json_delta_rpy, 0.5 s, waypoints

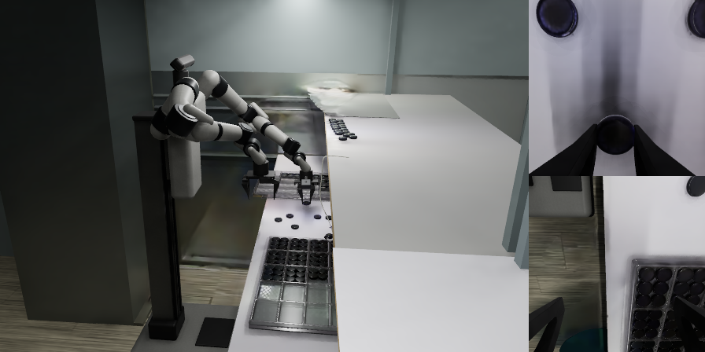R 315 -181 168, 3 0 -100, 100 1 3, 89. L 478 98 35, 4 -20 -98, -100 -1 -4, 28. Camera 482 -1756 826, -9 93 -34, 100 10 0

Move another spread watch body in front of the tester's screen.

{"left": {"position": {"x": 70.8, "y": -54.3, "z": -5.7}, "rotation": {"roll": 0.1, "pitch": -4.2, "yaw": 0.4}, "grip": 0.11}}
